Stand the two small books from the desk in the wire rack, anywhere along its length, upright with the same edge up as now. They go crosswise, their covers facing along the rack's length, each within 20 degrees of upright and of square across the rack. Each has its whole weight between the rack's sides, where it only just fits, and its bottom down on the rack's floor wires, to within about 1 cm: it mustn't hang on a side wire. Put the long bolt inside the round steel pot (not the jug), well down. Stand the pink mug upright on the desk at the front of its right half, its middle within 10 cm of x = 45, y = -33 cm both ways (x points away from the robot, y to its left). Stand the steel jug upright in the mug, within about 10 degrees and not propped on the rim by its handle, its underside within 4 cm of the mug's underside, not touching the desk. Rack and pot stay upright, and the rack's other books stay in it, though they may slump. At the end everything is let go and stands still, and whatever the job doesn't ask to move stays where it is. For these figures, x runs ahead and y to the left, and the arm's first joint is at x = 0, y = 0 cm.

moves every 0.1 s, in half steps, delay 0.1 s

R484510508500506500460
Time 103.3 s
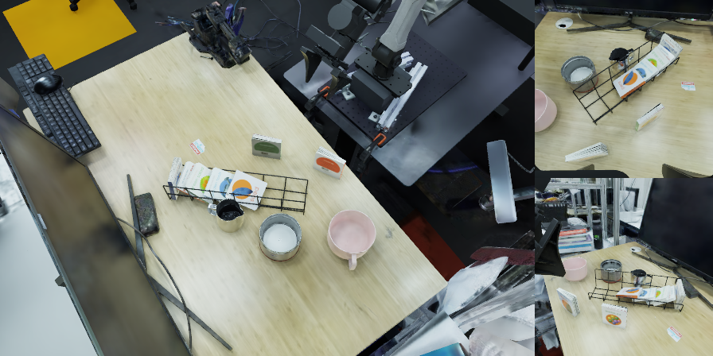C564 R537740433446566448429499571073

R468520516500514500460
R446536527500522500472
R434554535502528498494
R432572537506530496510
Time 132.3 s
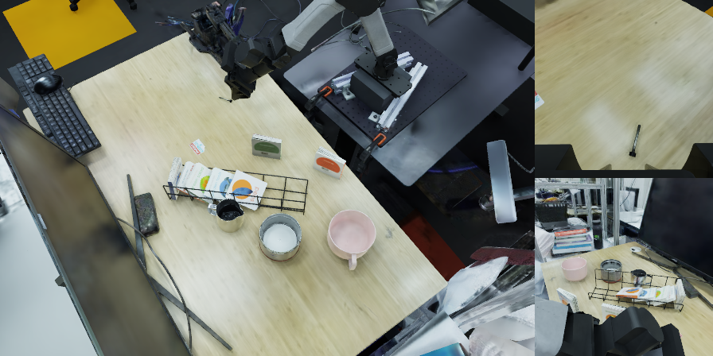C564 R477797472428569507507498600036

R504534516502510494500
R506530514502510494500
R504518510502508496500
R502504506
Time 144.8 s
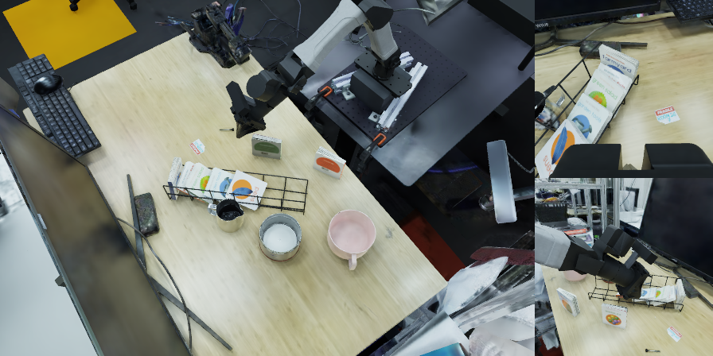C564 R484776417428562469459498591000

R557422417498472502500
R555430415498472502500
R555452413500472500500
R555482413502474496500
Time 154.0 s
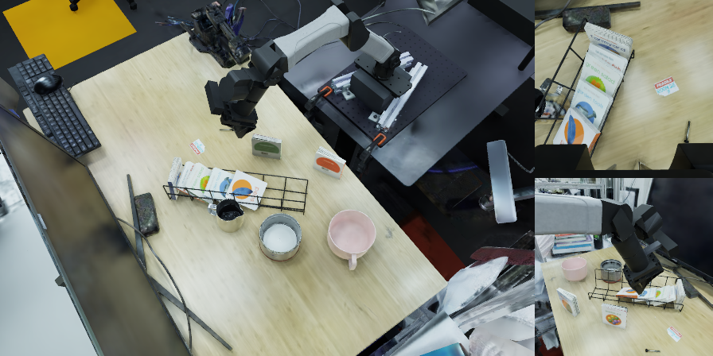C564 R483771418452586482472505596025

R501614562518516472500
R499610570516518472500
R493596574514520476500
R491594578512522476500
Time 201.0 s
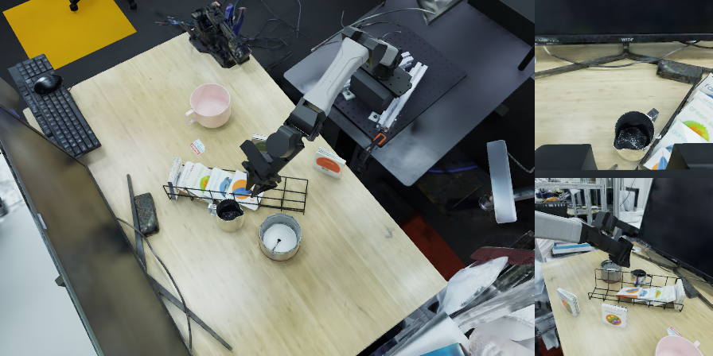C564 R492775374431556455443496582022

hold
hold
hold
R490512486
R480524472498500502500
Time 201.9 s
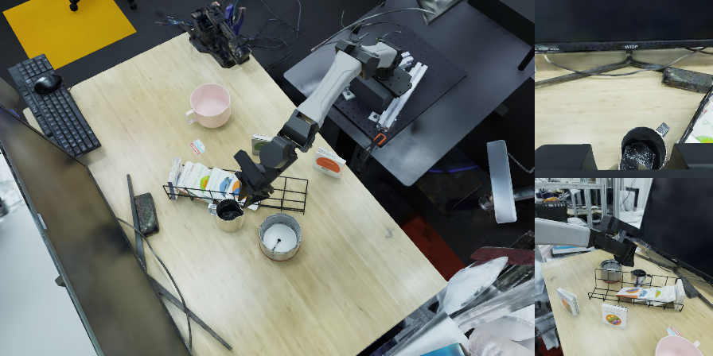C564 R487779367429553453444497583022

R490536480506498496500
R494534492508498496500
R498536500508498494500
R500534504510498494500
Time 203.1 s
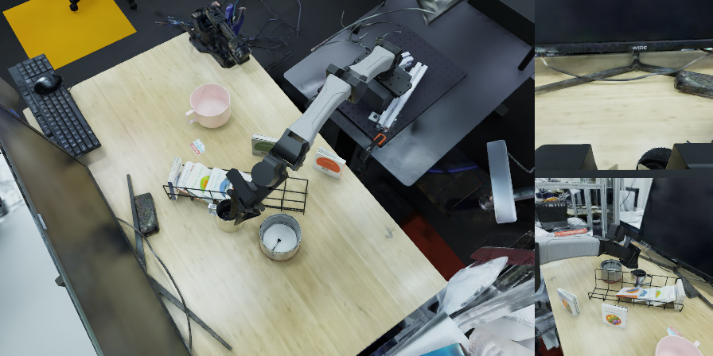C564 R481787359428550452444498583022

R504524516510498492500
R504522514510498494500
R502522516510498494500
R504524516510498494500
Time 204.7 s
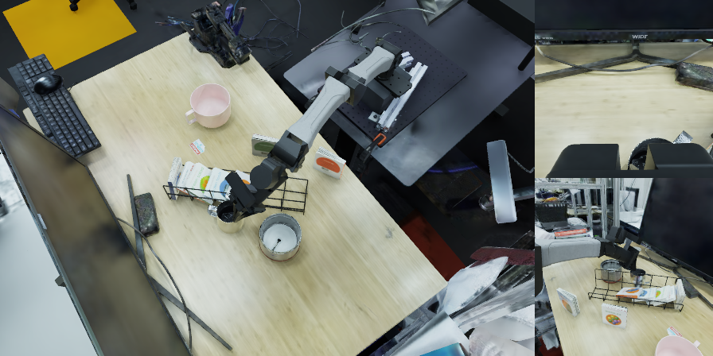C564 R482790360430554454443496582001

R500452496494500504499
R498408492488500508499
R498370490482500512499
R498332488478500516499
R498336488478500518499
R494342484478500518499
R496334482474500520499
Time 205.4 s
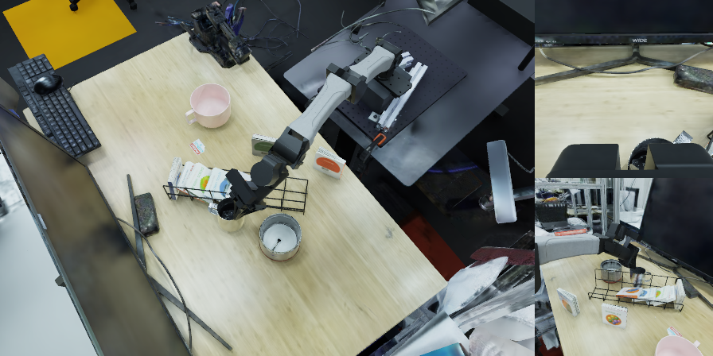C564 R483785361430554453443496582001

R498358484478500518499
R500346486476500518499
R500356488478500518499
R500338492476502520499
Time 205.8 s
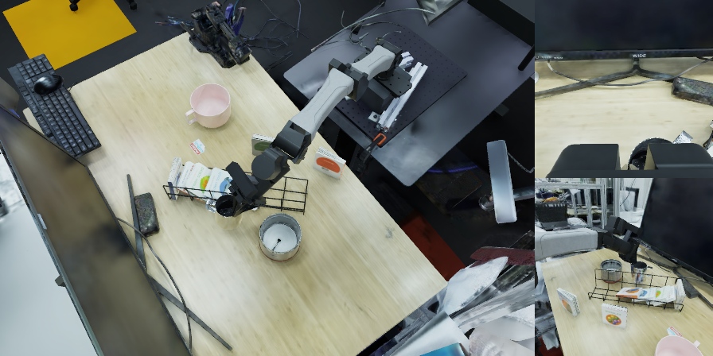C564 R482777360428550451443497582001

R502354492478502518499
R502338496476502520499
R500358498478502518499
R502360498478502516499
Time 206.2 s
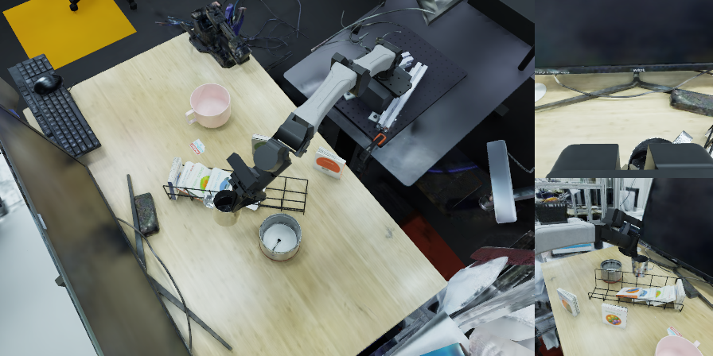C564 R482769360427546450443499582001

R502362496478502516499
R500378494480502516499
R498386492482502514499
R498384492480502516499
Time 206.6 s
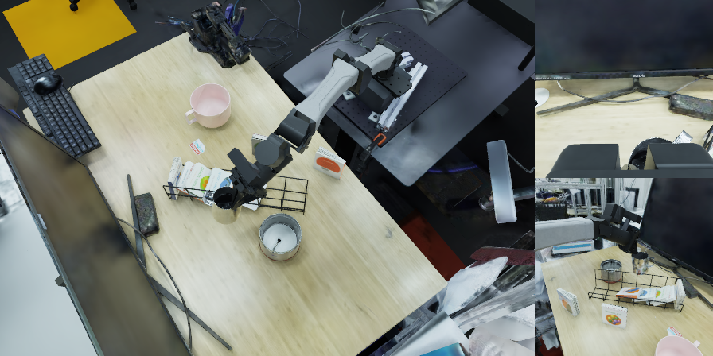C564 R482766360427545449443499582001

R496388490480502516499
R498410492484502514499
R498414492484502512499
R498414492484502512499
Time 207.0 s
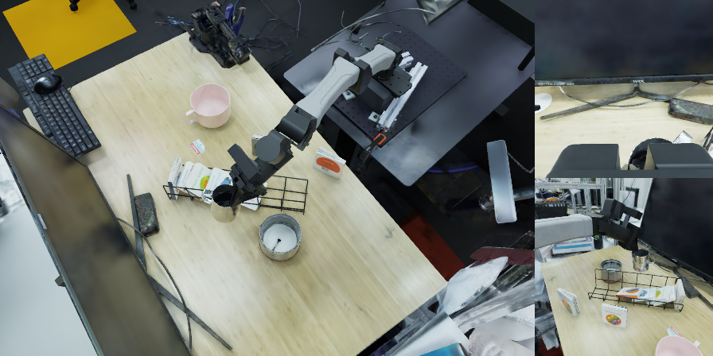C564 R482763360426543449443500582001

R498414494484502512499
R498422494484502512499
R498436496488502510499
R498444496490502508499
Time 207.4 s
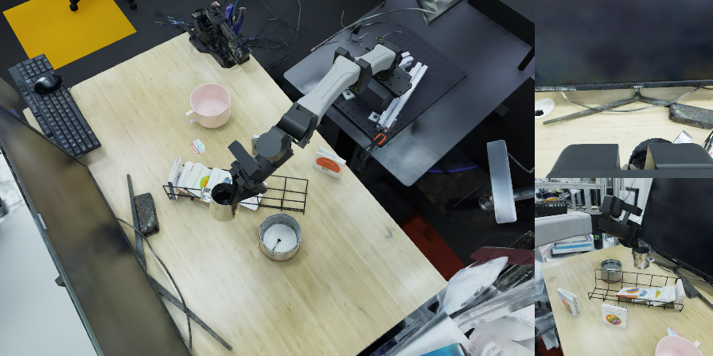C564 R482758360425541447443501582001

R498456496490502508499
R500470498494502506499
R500492500
R502514498
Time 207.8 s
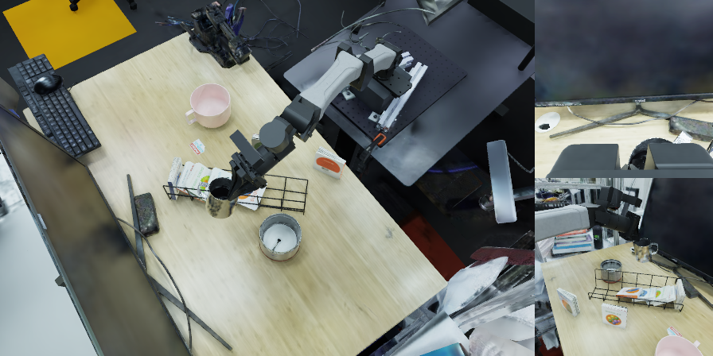C564 R481749359423533446443503582001

R502530498504500496499
R504534498506500494499
R502532500504500494499
R502526500
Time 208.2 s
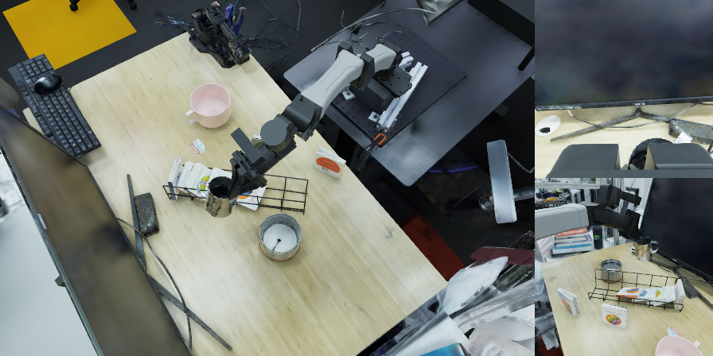C564 R482749359423533446443503582001

R500526500
R500522500
R500518500
R500516500
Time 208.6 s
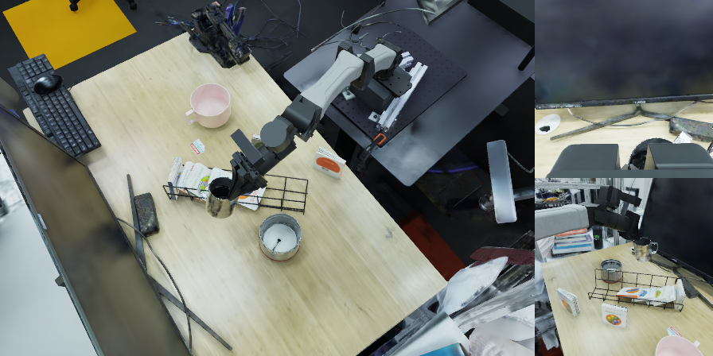C564 R482750359423534446444503583001

R500516500
R500516500
R500516500
R500516500
R500474522500502502499
R499434544494504506499
R495416570494506506499
R489368580484508514499
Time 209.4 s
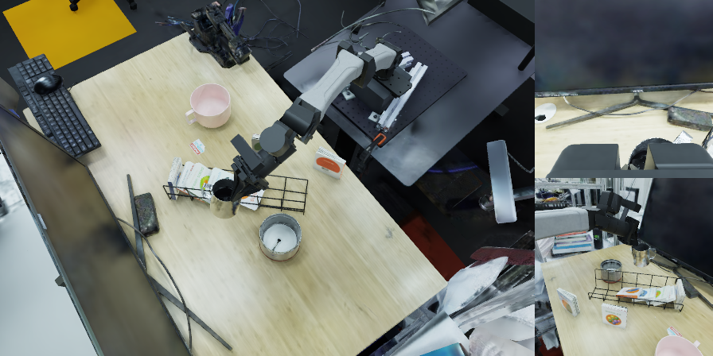C564 R484758362425542449444501583001

R477340560476508520499
R476342536472506524499
R480368522476504522499
R486408542484504514499
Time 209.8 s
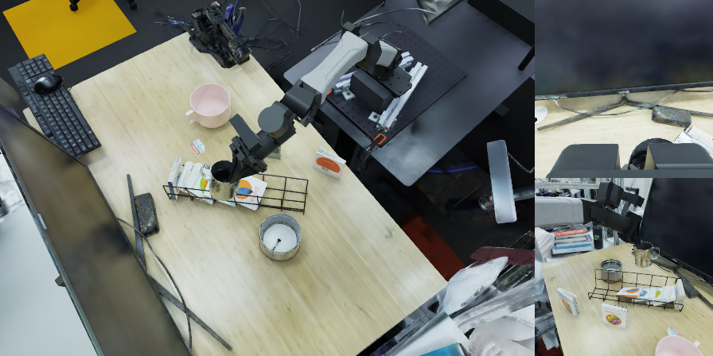C564 R481748371422539451447502585001

R485434570490508508499
R485438580494508506499
R473426592490512508499
R469416596488512510499
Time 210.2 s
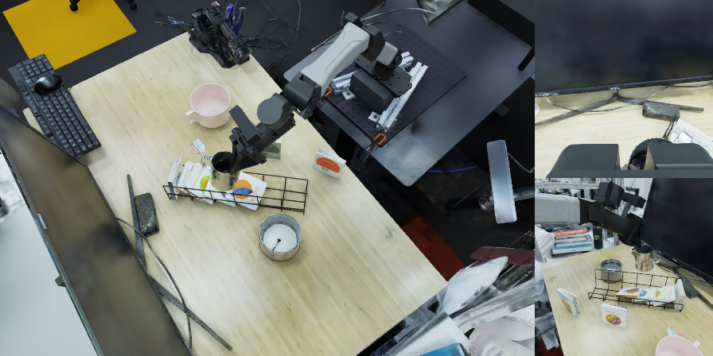C564 R481750379421542455451500587001

R477416588488510510499
R479418582488508510499
R481426580488506510499
R485434576490506510499
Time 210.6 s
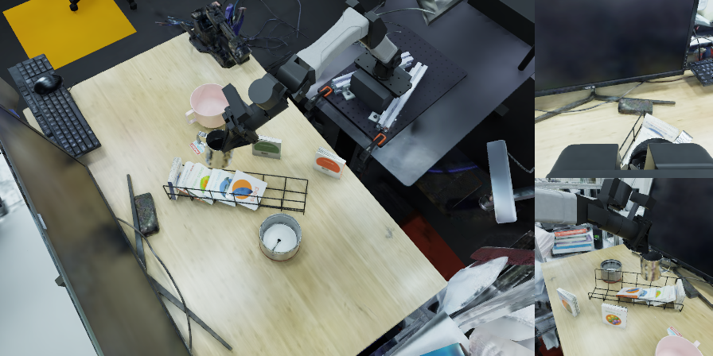C564 R476749393419544463458500591001

R483442580492506508499
R479444582492506510499
R481442578492506510499
R481444582494506510499
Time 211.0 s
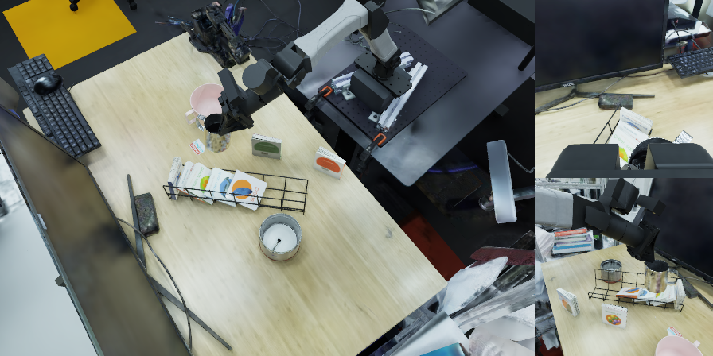C564 R473751408418548470465500594001

R481446582494506510499
R483448576494504510499
R483452578496504510499
R481456580498504512499
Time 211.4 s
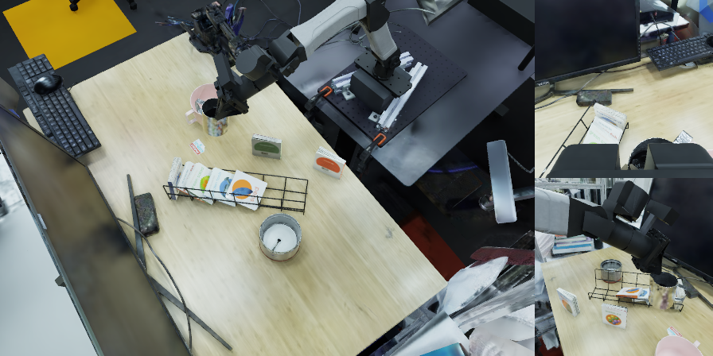C564 R470752420417550475471499596001

R483456576498502512499
R481458578498502512499
R479458580498502512499
R481458576500502512499
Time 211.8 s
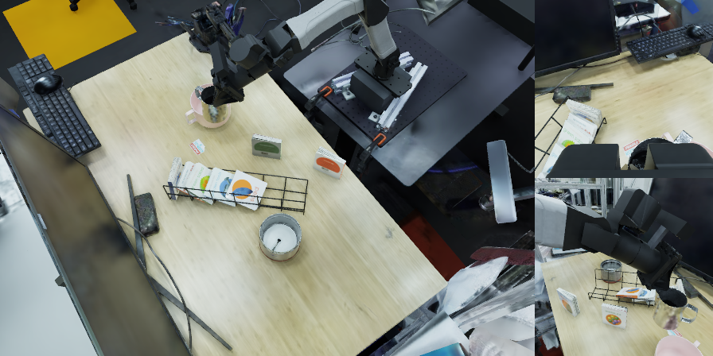C564 R468756433417553482477498597001

R479466574500502510499
R481470566500500510499
R483474558500498510499
R488472542500498512499
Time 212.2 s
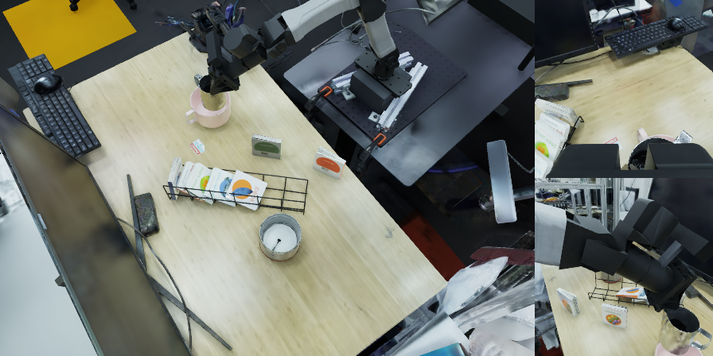C564 R464760446418556488483497599001

R490476524500496512499
R490476510500494512499
R490478504498492512499
R490480502498492512499
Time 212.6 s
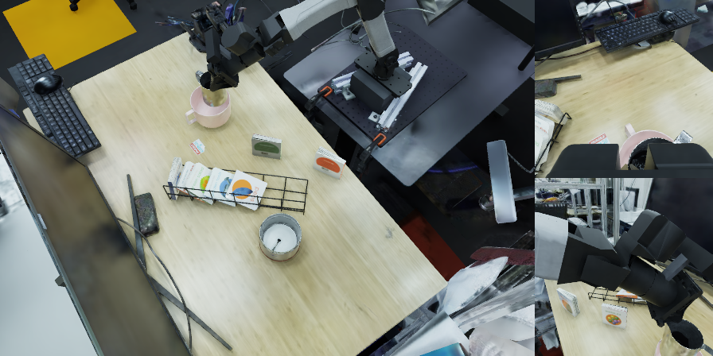C564 R464763450419557489485496599001

R490486504500492510499
R490488506500494510499
R488488508500494510499
R488494508500494508499
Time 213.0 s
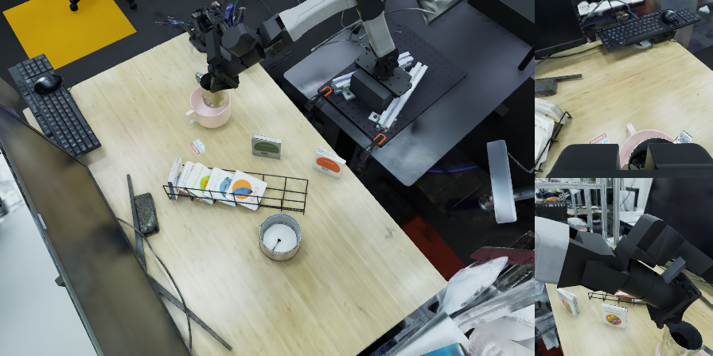C564 R464764450419557489484496599001

R488496508500494508499
R488492506500494508499
R490492504500494508499
R490490504500494506499
